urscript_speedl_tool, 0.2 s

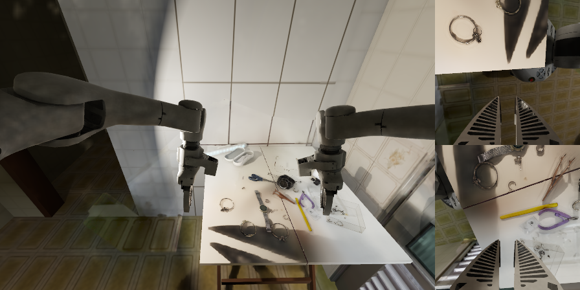R 400 544 419, 17 97 -18, 30 13 95, 29. L -109 550 433, -10 97 -22, -2 -23 -97, 29. Base. Camera 648, 0 54 84, 100 -1 0

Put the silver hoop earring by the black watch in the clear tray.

speedl(in_tool([0.000, 0.000, 0.000, 0.00, 0.00, 0.00]), a=5) # right
rq_move(192) # right
speedl(in_tool([0.000, 0.000, 0.000, 0.00, 0.00, 0.00]), a=5) # left
rq_move(193) # left
set_base([0.047, -0.013, 0.06])
